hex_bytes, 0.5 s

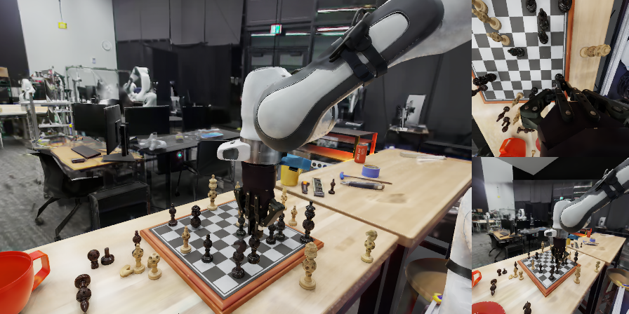R 58 299 512, 1 100 1, 65 0 -76, 15. Camera 418, 1 25 97, 100 -5 0

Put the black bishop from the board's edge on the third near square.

7FF802881800800800FFF
